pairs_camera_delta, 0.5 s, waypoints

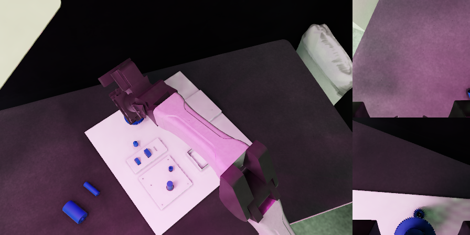R -124 -12 784, -43 -4 90, 73 -60 32, 30. L -407 273 551, -27 13 95, 79 -54 30, 32. Camera 757, 0 -47 -88

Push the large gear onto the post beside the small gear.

R: position x=+0 y=+8 z=+9 rotation rx=-0.9 ry=+0.4 rz=-1.3 grip=-30 | L: position x=-1 y=+2 z=+5 rotation rx=-0.1 ry=+0.7 rz=-0.3 grip=-1
